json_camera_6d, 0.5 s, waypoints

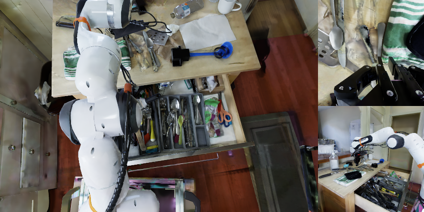R -164 -341 1005, -3 26 97, -93 34 -11, 19. Camera 933, 0 -31 -95
{"arm": {"position": [-0.164, -0.341, 1.005], "rotation": [0.358, 0.905, -0.229, -0.933, 0.340, -0.115], "gripper": 0.019}}

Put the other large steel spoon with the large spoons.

{"arm": {"position": [-0.172, -0.364, 1.026], "rotation": [0.334, 0.910, -0.247, -0.943, 0.321, -0.092], "gripper": 0.019}}
